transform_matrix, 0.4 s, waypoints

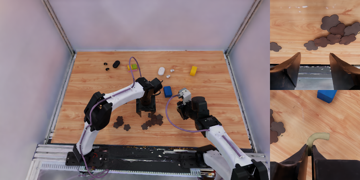R 254 -206 94, 67 42 -61, 54 -84 2, 9. L 236 -23 69, 2 -2 -100, 2 -100 2, 52. Camera -144 -19 973, 51 6 -86, 2 -100 -5
right matrix: 0.503 0.544 0.672 0.254 0.346 -0.839 0.420 -0.206 0.792 0.021 -0.610 0.094; gripper: 0.009
left matrix: 1.000 0.019 0.015 0.236 0.019 -1.000 -0.020 -0.023 0.015 0.020 -1.000 0.069; gripper: 0.052

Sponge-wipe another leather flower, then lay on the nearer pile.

right gripper: 0.000
left matrix: 0.990 -0.139 0.000 0.215 -0.139 -0.990 -0.023 -0.041 0.004 0.023 -1.000 0.052
